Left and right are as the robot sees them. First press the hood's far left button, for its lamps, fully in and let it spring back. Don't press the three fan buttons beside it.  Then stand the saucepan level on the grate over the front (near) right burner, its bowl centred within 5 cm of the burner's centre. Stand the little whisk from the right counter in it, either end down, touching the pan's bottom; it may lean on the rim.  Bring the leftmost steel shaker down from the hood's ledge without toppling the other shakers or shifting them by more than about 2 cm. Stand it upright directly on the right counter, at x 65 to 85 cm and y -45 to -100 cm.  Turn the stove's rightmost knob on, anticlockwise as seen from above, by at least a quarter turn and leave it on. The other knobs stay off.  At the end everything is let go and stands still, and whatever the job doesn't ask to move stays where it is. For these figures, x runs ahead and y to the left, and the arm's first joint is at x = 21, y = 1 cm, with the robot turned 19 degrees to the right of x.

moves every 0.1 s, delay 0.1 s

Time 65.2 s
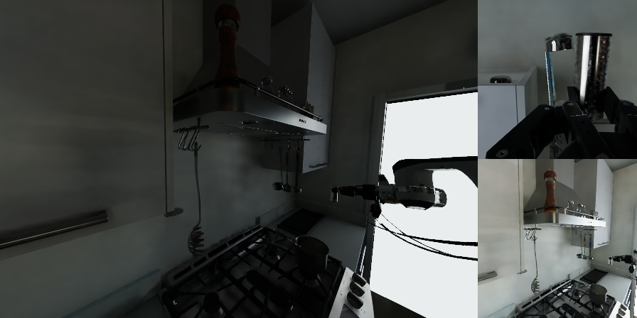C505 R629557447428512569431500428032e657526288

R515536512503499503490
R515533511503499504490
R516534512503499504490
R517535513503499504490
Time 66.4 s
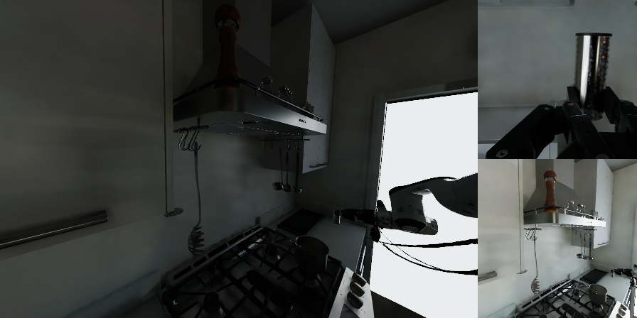C505 R642592459428514568431499428032e658527314

R520531521504501503490
R520529520505501502490
R521530521505501502490
R522531521505501502490
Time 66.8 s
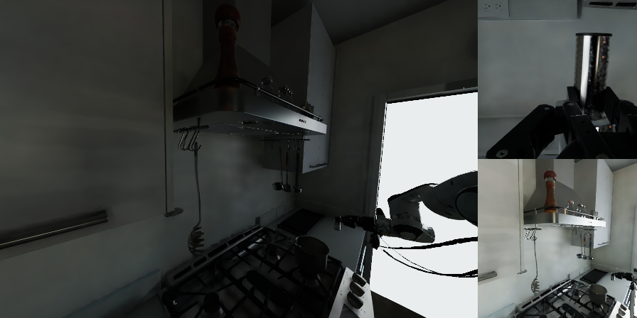C505 R647604463429515569430498428032e658530325

R521529521504501502490
R522530521504501502490
R522530522505501501490
R521528521505501501490
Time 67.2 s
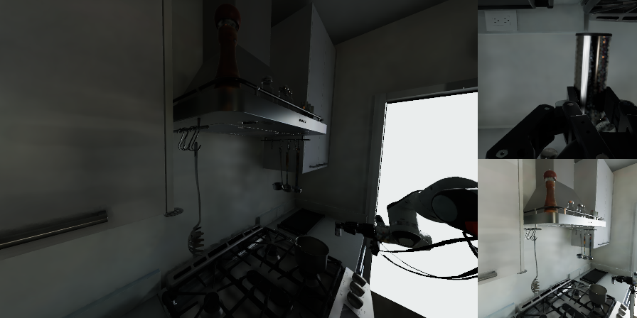C505 R653617469429515569430497428032e659535337

R522529521505502501490
R522530522505502501490
R521528521505502501490
R518531520505501501490
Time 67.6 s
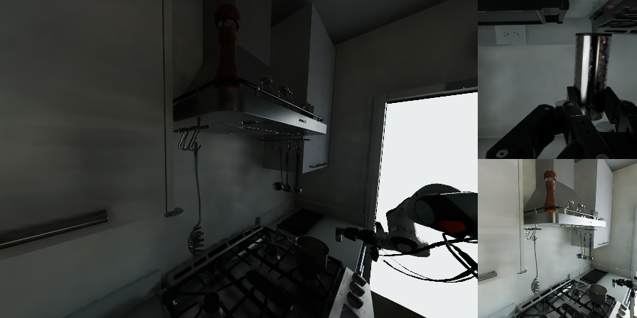C505 R657628473430515569430497429032e660541347

R515533518505501501490
R513532517506501501490
R509529514506501501490
R505523511506501501490
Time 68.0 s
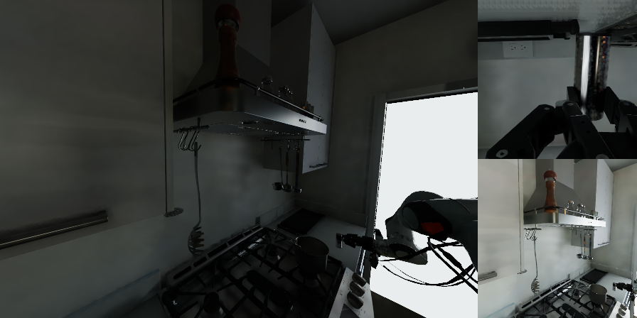C505 R661641477430516569429497429032e661548356

R503516509506501501490
R502509508506501501490
R503503507506501501490
R504500507506501501490
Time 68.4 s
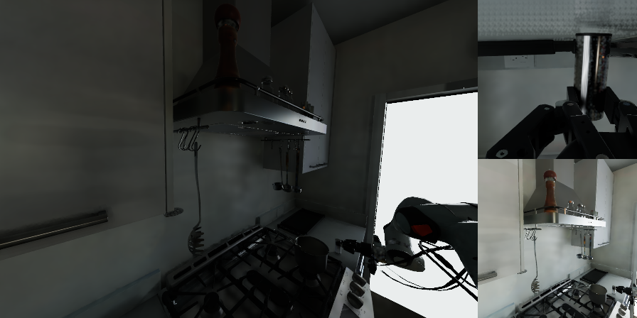C505 R661651478429516569430497429032e662554361

R504495506506501501490
R505497505505502501490
R504500504505502500490
R504502503505502500490
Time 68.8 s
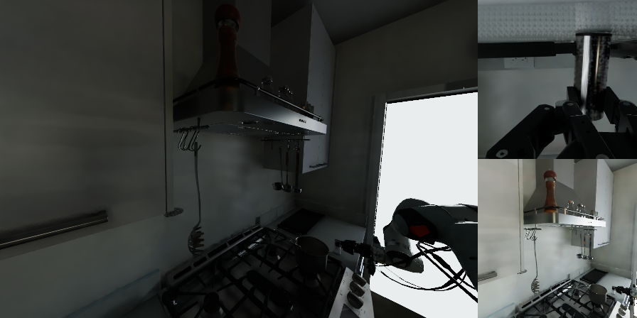C505 R661651479429515569430497429032e662556362

R504504502505502500490
R504506502504502500490
R504506502504502500490
R504506501503502499490
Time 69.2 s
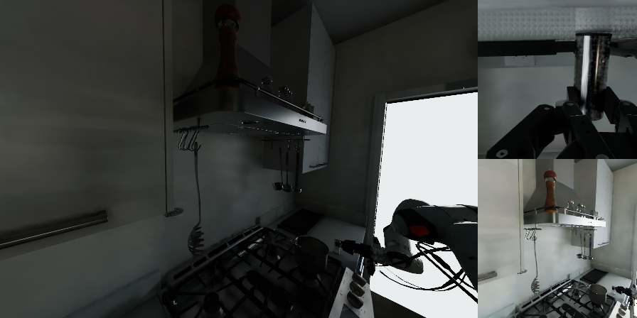C505 R661651479429513569430497429032e663556363

R504506501503502499490
R504506501503502499490
R504506501503502499490
R504506501503502499490
R504506501503502499490
R504506501503502499490
R504506501503502499529
R504506501503502499529
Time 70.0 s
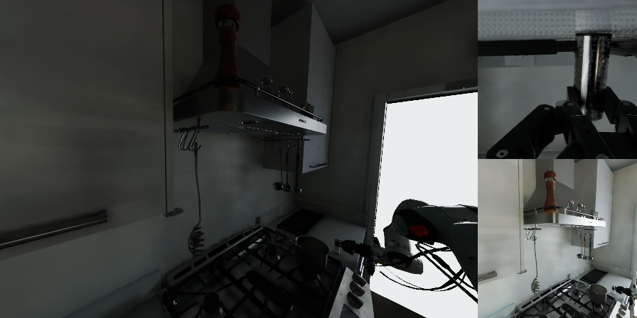C505 R661651479429513569430497429032e663557363

R504506501503501499529
R504503501503502499521
R504496503503501499512
R503491503503501500500
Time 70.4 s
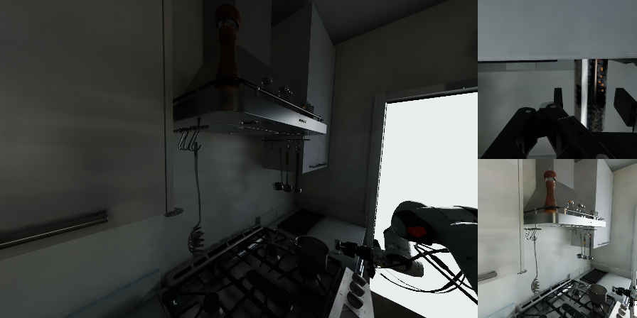C505 R661655479430513570429498429059e663558364

R501490502
R501492500
R500495498
R501497497
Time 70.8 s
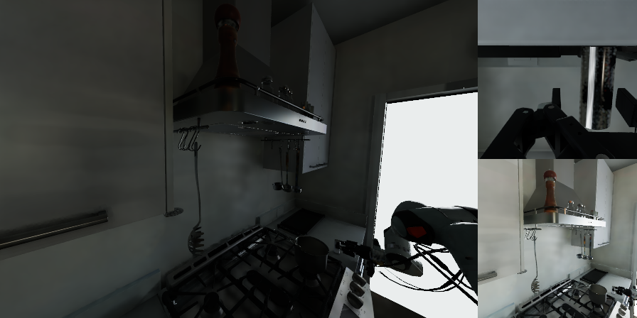C505 R661653480430512571429500430060e663558364

R500497497
R500498497
R499498497
R507497489
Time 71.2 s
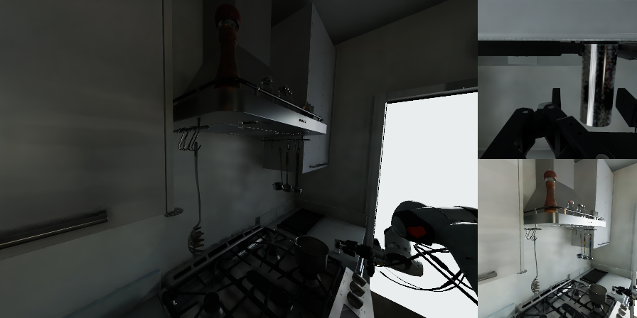C505 R662653480430511571429500430060e663558364

R514495481
R521494470498500498500
R525492461497499497500
R522491459496499496500
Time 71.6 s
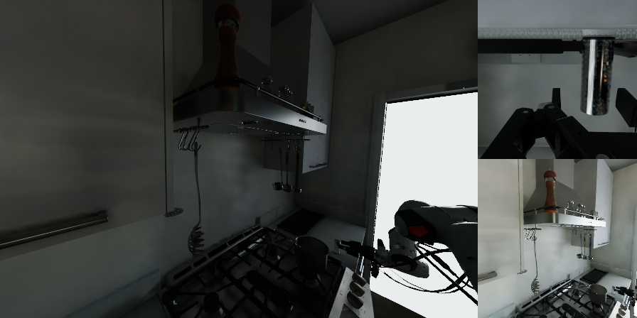C505 R666652476431512571428500431060e664556362

R510491456492499492500
R498493454488498489500
R488495453484498485494
R482495452481499482494
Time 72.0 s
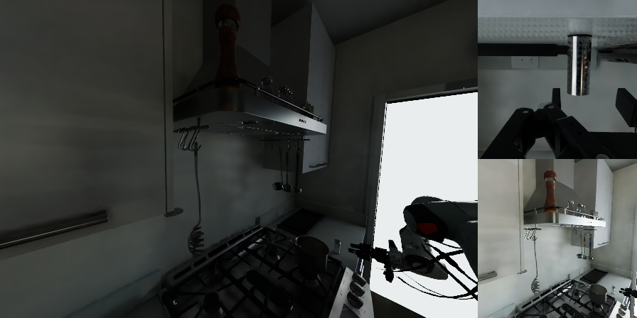C505 R672650465432521570429500430060e664549355

R480494452480500481493
R480493451480501481500
R482492450480501481495
R485493449481501481500
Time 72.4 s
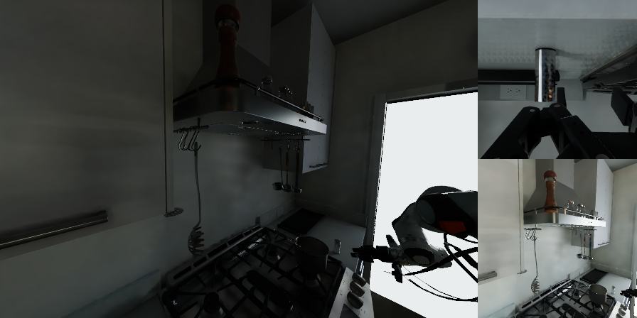C505 R666650453437545563430500429052e659537341

R487493449481501481495
R488492450482502481500
R488492452482502481495
R488491454483502481500
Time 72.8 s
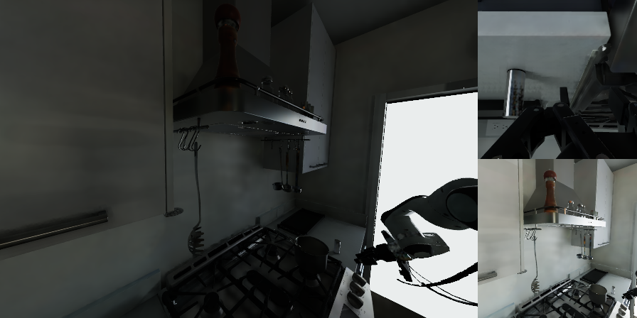C505 R662649439447568551430499428046e657530325

R491491468488502486500
R493490472491502487500
R496492475491502488500
R498494476491502488500
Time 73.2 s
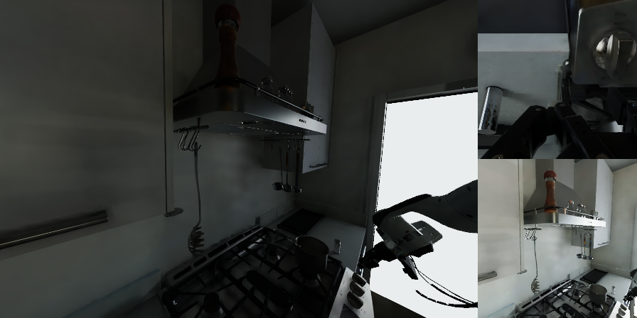C505 R658648428457581539431498428044e658526313

R498494483494503490500
R500493487496503491495
R502494489496503491495
R503494491497503492500
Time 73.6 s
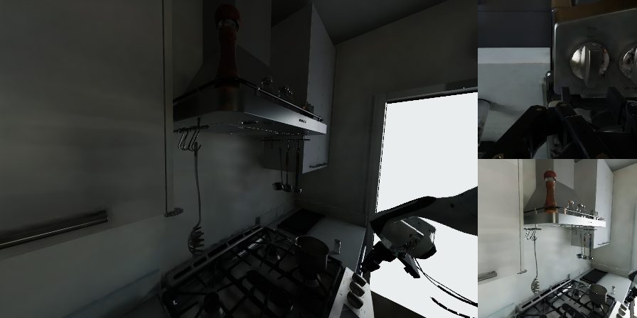C505 R656647421463587532431497428041e658526306

R503494493497502492500
R503494494498502493500
R503495495498502493500
R503495496499502494500
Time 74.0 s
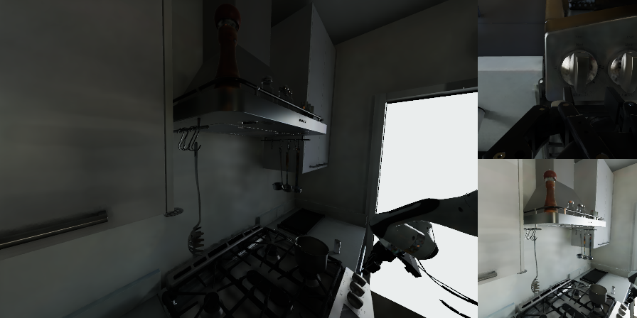C505 R655647418469591527430498428039e658525302

R503495497499502495500
R504495499500502496500
R505495501500502497500
R505495503500502497500
